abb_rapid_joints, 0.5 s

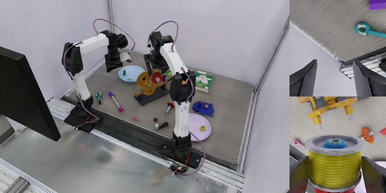R joints 45 104 118 -77 0 3, 271 -25 267, 32 32 -89, 68 -73 -2, 66. L joints -16 86 84 -78 -14 34, 264 293 205, 22 18 -96, -73 -63 -29, 45. Camera -623 -412 1006, 65 33 -69, 45 -89 0
T_ROB_R: MoveAbsJ [45.0,104.5,118.2,-76.9,0.0,3.0], vmax, fine, tool0;
T_ROB_R: g_MoveTo 66.4;
T_ROB_L: MoveAbsJ [-16.0,86.0,83.6,-78.3,-14.2,34.3], vmax, fine, tool0;
T_ROB_L: g_MoveTo 44.6;

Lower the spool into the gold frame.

T_ROB_R: MoveAbsJ [52.5,119.4,134.4,-73.1,11.3,-12.5], vmax, fine, tool0;
T_ROB_R: g_MoveTo 25.1;
T_ROB_L: MoveAbsJ [-4.4,89.1,81.5,-79.1,-7.4,22.6], vmax, fine, tool0;
T_ROB_L: g_MoveTo 43.5;
